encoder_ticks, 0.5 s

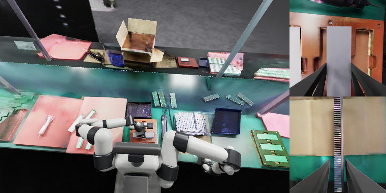R joints -28 100 -98 -98 75 -28 -3, 131 -468 36, 51 -1 -86, -2 -100 0, 28. L joints -37 40 -74 -122 24 56 -26, 263 -31 75, -13 -43 -89, -98 -6 18, 44. Camera -154 -23 1235, 56 0 -83, 4 -100 3
1731,3181,931,937,2904,1725,2019,28,1622,2503,1203,661,2315,2685,1758,44

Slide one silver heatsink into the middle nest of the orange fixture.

1731,3181,931,937,2904,1725,2019,28,1617,2488,1208,689,2315,2684,1733,32
